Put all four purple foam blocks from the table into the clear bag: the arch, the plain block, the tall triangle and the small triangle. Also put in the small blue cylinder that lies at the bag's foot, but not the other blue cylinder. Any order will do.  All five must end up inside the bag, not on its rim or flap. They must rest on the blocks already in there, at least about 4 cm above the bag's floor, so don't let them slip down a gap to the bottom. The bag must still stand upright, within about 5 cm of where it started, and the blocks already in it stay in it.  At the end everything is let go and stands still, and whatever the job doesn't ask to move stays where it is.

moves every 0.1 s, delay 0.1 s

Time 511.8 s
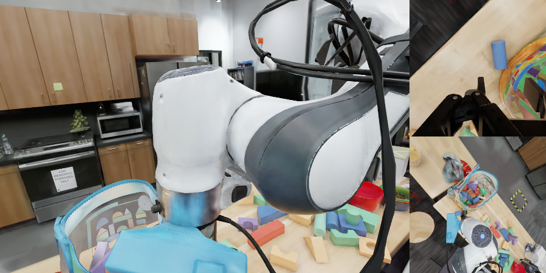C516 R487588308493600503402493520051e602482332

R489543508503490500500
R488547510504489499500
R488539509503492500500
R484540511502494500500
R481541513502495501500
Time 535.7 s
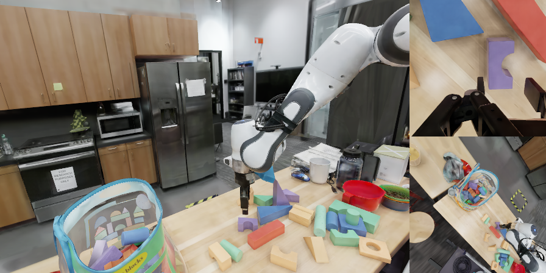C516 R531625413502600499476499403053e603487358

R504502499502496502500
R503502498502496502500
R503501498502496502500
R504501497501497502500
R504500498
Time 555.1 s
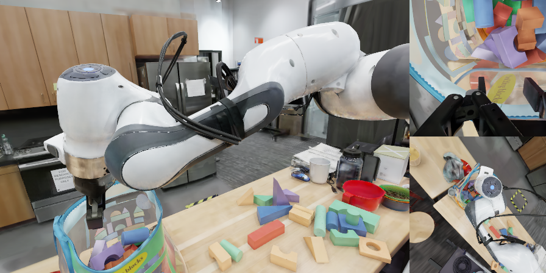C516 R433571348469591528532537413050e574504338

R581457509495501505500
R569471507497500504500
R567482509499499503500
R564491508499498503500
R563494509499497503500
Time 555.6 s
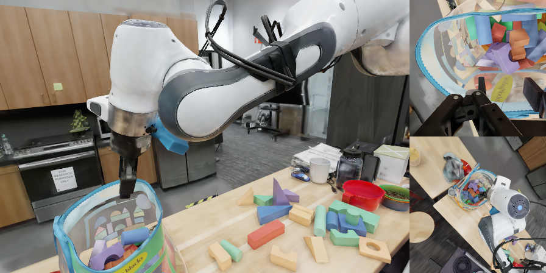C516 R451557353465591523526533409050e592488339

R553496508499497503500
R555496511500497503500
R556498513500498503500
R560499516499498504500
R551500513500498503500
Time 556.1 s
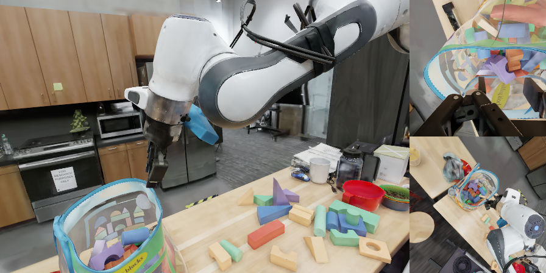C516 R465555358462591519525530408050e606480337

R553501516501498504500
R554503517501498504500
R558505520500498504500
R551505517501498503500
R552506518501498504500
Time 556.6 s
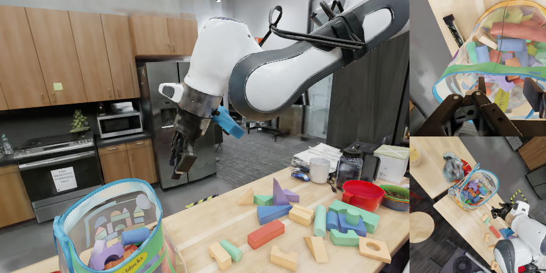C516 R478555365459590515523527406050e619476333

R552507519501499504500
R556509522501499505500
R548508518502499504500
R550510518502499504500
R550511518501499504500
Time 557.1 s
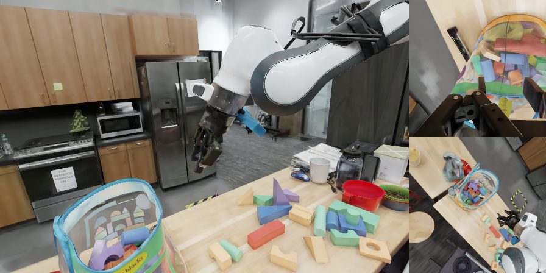C516 R492556373455588513521524405050e630475329

R554513521500498504500
R546511516501498503500
R546512516501498504500
R546513515501499504500
R549516517500499505500
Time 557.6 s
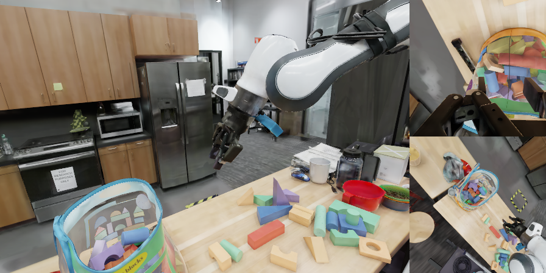C516 R503559381452587510520522404050e637475328

R543514514501499504500
R543514514501499504500
R544515514501498504500
R547517517501498505500
R540515513501498504500
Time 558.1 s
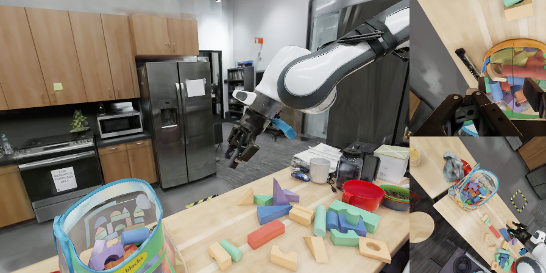C516 R517564391448585507518518403050e645475328

R541516513501499504500
R541516513501499504500
R544519516500499505500
R538516512501499504500
R538517512501499504500
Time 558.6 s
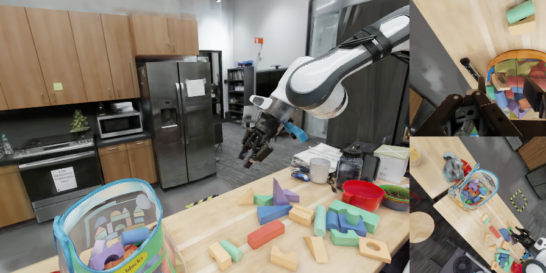C516 R529569400445584504516516403050e650476330

R538517512501498504500
R541520515500498505500
R535517510500498504500
R535518510500499504500
R535518509500498504500
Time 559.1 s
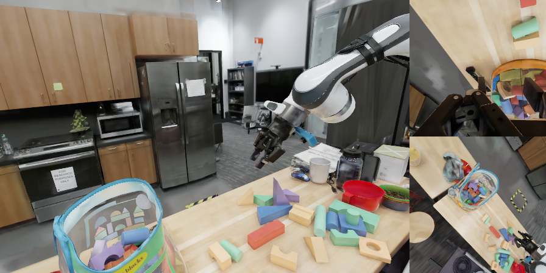C516 R539574408443582503514514402050e654476333

R538521512499498505500
R532517507499498504500
R532519507499498504500
R531520507498497504500
R534523510498497504500
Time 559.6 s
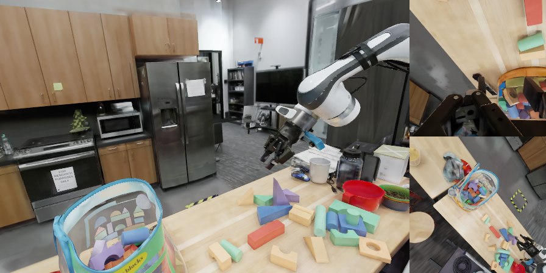C516 R551581417439579501512511401050e656477336

R528520506498497503500
R528522508498497503500
R527524510498497503500
R530528514497497503500
R524523512498497502500
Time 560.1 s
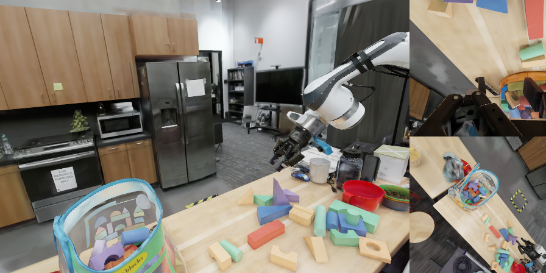C516 R561587423435576499512508401050e657478340

R524524514498497502500
R524526515498497502500
R528530517498498502500
R523526513
R524528514498497501500e456496517
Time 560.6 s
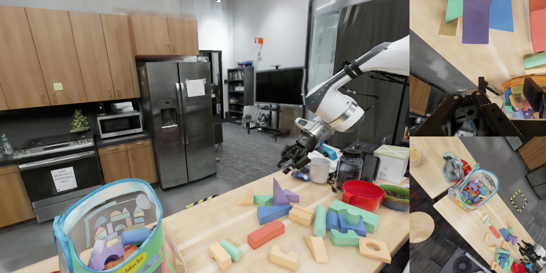C516 R572595432431572496510505401050e648478347

R523530514497497501500e429497518
R526534516497497501500
R524532515499497498500
R522535513500497495500
R519538509500497493500e411520520
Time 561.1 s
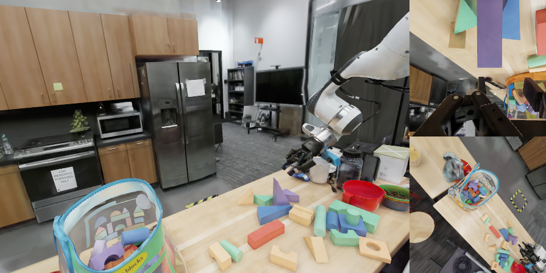C516 R577600439426567494511503401050e627479352

R519540504499497493500
R519537500498498495500
R517531498497499498500
R515524497
R513521497
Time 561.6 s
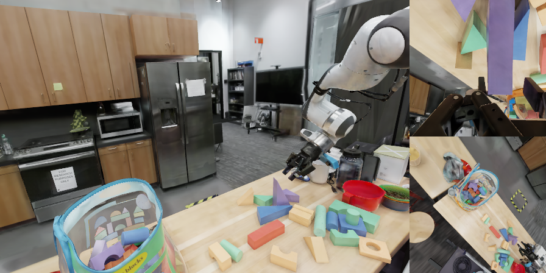C516 R580608442430571493512502401050e609484356

R512519496
R511518496
R511518495
R509516494
R508514493
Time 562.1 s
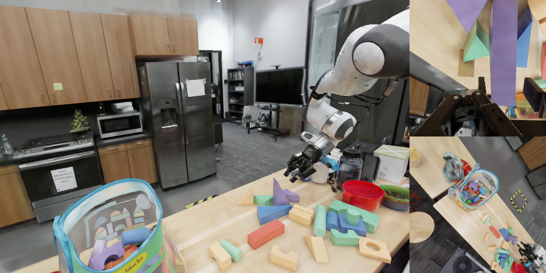C516 R582612443430571493513502401050e605487360

R507511492
R506510492
R506509491
R506509491
R506508491
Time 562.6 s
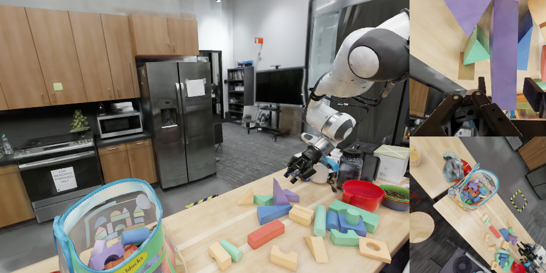C516 R583613443430571492513502401050e604488361

R505506492
R502503494
R500500496
R498499498
R498498499
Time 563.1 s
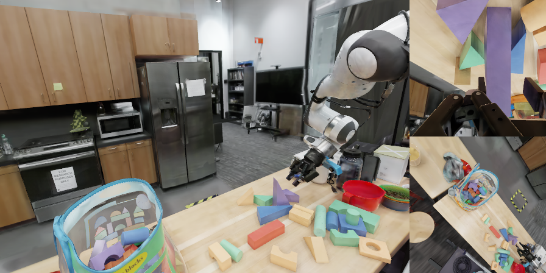C516 R584615441430571491513500401050e604488362

R499498499
R499498500
R499498500
R499498500
R499498500
R499498500
R499498500
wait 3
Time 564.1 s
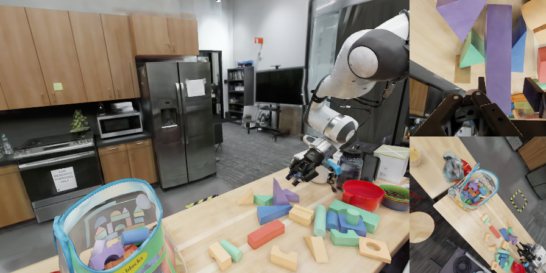C516 R584614441429570491513501401050e605488362

hold
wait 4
R495507499500500499522
R488514499500500499522
R480523498500500499520
R475529499500500499511
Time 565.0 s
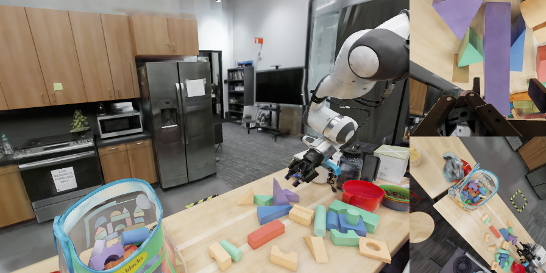C516 R580616440428569491513500401071e603488362

R477533499
R486529501
R490527503
R492523506
R492521507
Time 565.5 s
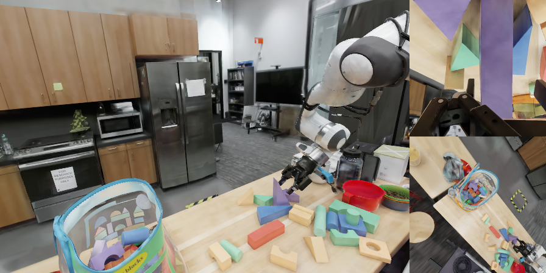C516 R573622438428569490513499401073e599491363

R492520508
R493520508
R494519508
R495519508e489513511
R495519508e490513511
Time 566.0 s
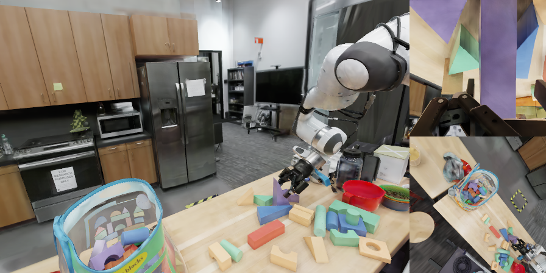C516 R571625437429569490513499401073e597493363

R496517509
R498515509
R500513510
R502512509
R502511509
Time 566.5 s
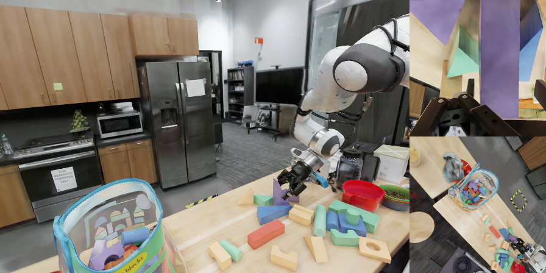C516 R569626437429570490513500401073e596494364

R502511509
R501511509
R501511508
R501509505
R501505503
hold
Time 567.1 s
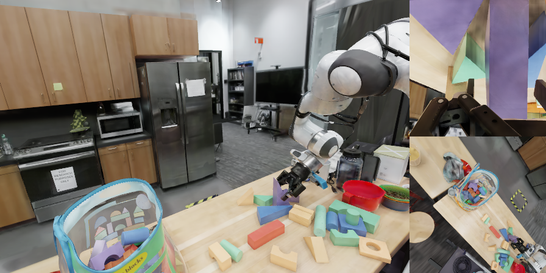C516 R570630439430571491513500401073e594495366

R499498500
R499496499
R499496498
R499496498
R499496498
R499497498
R499497498
R499497498
R499497498
R500497499
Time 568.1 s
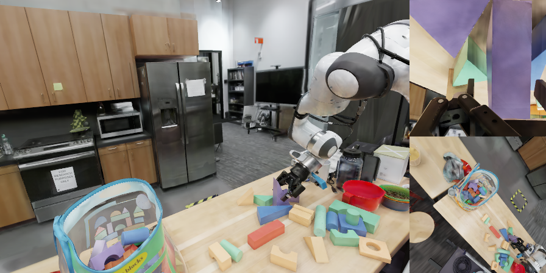C516 R570630439430571491513500401073e594496366

R500497499
R500497499
R501498499
R501499498
R501500498
hold
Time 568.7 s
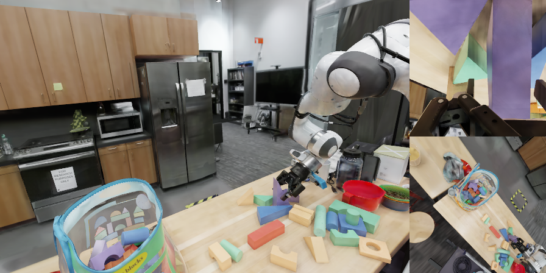C516 R569629439429570491513500401073e594496366

hold
hold
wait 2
R500500500500499500460
R500500500500499500460
R500500500500499500460
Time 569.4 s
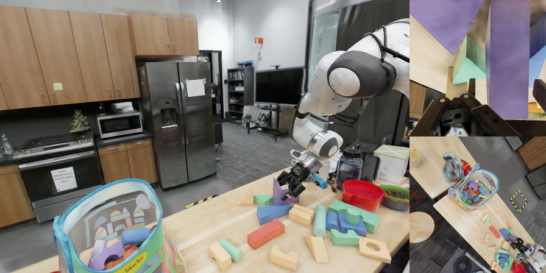C516 R569629439429570491513500401056e594496366

R500500500500499500460
R500500500500499500460
R501500500500499500460
R501501501500499500467
R501501501500500499468
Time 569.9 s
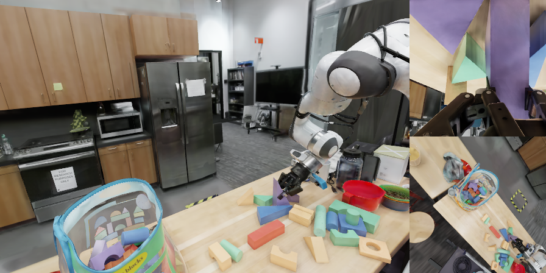C516 R569629439429570491513500401032e594496366

R501501501500500499468
R501501501500500499468
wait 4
R500487501
R500472501
R496449498
R490431495499503499490
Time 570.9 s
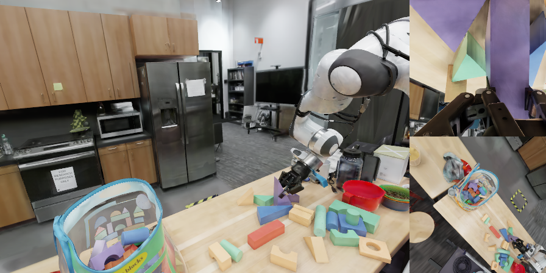C516 R571625440431571489516500401032e599492363

R476425483496507497490
R463425471494510496490
R466447469494509499490
R459452461493509500490
R458455457492511499490
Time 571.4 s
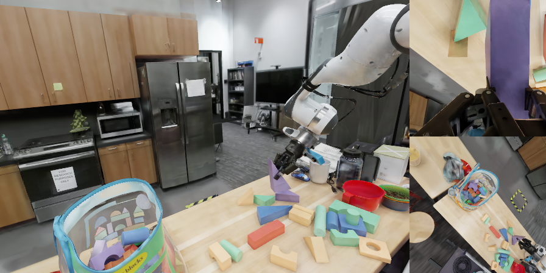C516 R563602436437577491510497401032e620479350

R452450454491512497490e597493484
R458457462494510502490e571497487
R458455463495510501490
R462460463494511497490
R457459458493512493490
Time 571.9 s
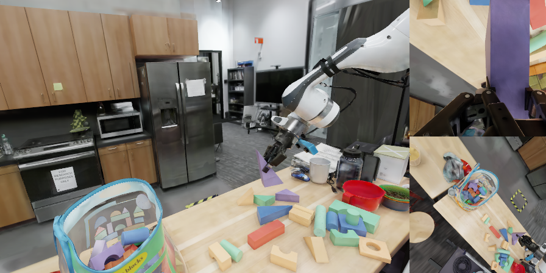C516 R548587424440580492499489401032e643476346

R450459454493513492490
R447460453493514491490
R454467459493513492490
R460473467494512493490
R465479472494510493490
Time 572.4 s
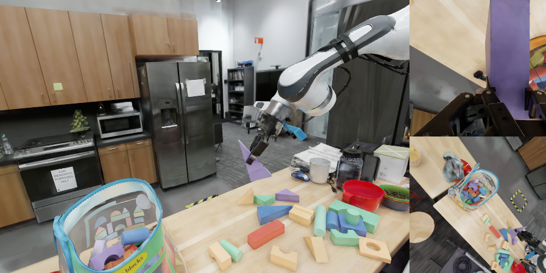C516 R528569407447585494484483403032e646476339

R476487479495508494490
R476489478494507493490
R474490476494508493490
R469488473493508492490
R472493477494507492490
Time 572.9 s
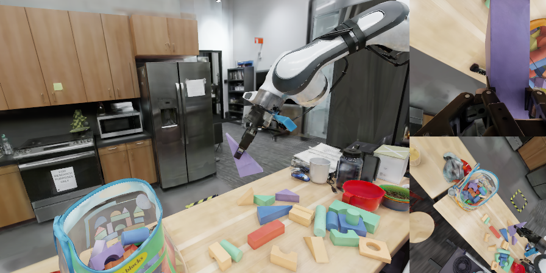C516 R518561399450587496475481405032e644475337

R470494477494507492490
R468495477494507491490
R464493474494508490490
R469496478495507491490
R467496477495507491490
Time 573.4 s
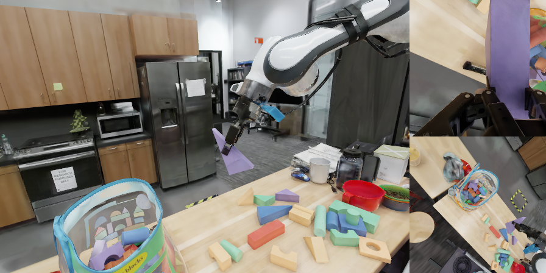C516 R509555392455589496468479408032e639475336

R465497476495508491490
R462495473495508491490
R466498477495507492490
R464499475495507492490
R463499473495507491490
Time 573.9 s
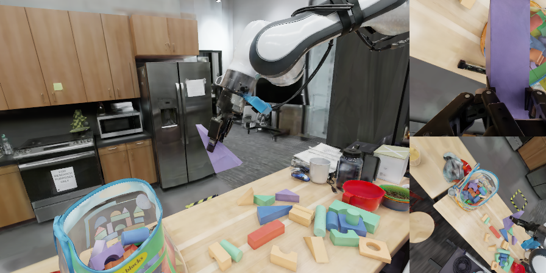C516 R498549384460591497459479411032e631475336

R459498469495508491490
R464500473495507492490
R462501472496507492490
R460503472496508491490
R457502468496508490490
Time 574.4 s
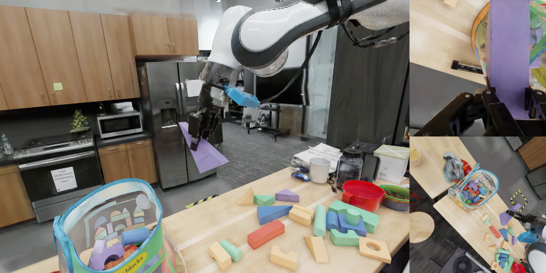C516 R488545376464593497451479415032e623476336

R462504472496507491490
R460506471496507491490
R459507471496508491490
R455507467496508491490
R461508471496507492490
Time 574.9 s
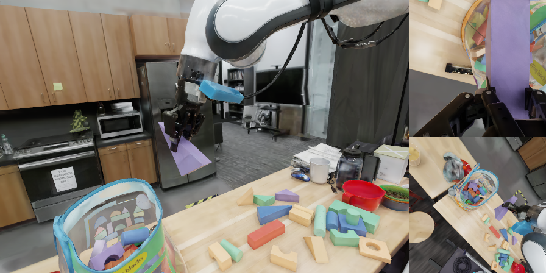C516 R476542367470595498443480420032e612479337

R459512470497507492490
R458515469497508491490
R455517466497508491490
R460517470497507492490
R460523470498507492490
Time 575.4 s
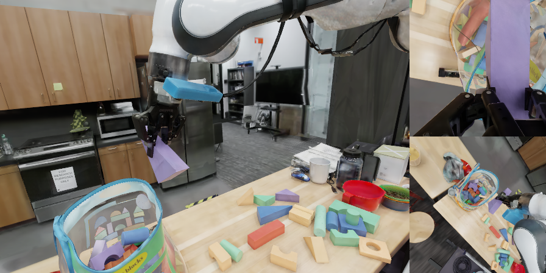C516 R464542358475597498436482425032e598484336

R460528470498508491490
R458532468498509491490e442542501
R464530471498507492490e449538502
R466537474498507492490
R470544478497508492490
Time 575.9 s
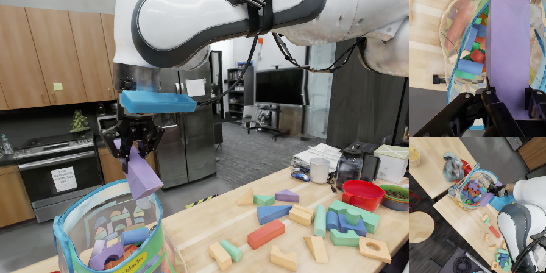C516 R453548350481598500429486431032e585493336

R471550479497509492490
R476544481497507493490
R480548482497505493490
R484551483498504494490
R487556483498504495490
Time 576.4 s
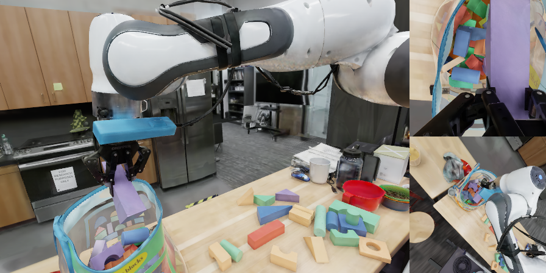C516 R446562348486599499423489437032e575503336

R490549483498503496490
R489551483499502497490
R490554484
R491558484
R493553484
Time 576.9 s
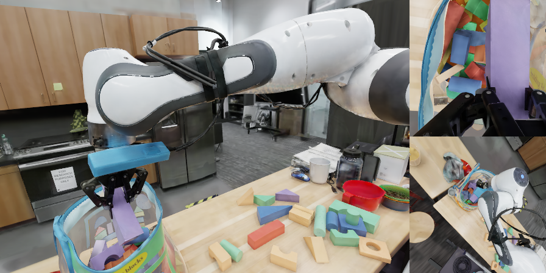C516 R443575348488599499423491438032e571507336

R495550484
R496545484
R497541484
R498538484
R499535484
